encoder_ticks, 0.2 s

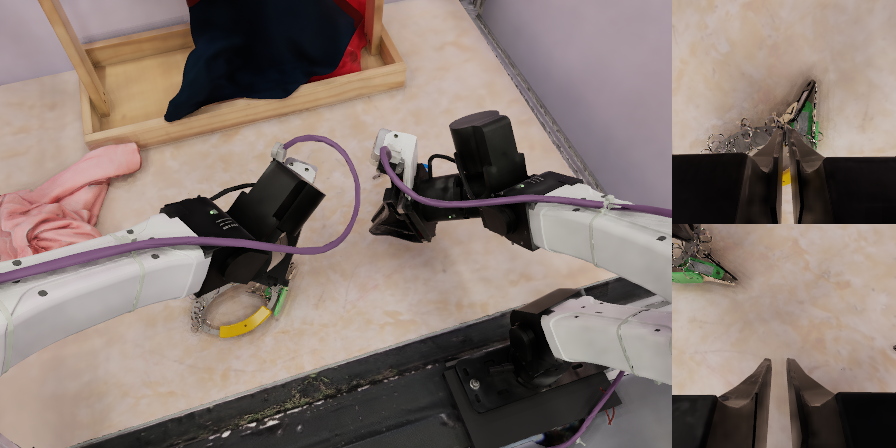R joints 9 59 21 -3 -42 -29, 239 -166 86, 45 75 -49, 85 -52 -2, 14. L joints -61 99 65 -28 -21 -18, 232 -3 74, 53 -21 -82, -56 -81 -16, 6. Camera -118 3 724, 50 -15 -85, -30 -95 -1
2151,2715,2289,2010,1572,1716,14,1356,3180,2792,1734,1810,1845,6

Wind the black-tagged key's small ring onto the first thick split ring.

2134,2792,2371,1905,1431,1660,13,1327,3090,2659,1968,1758,1932,0
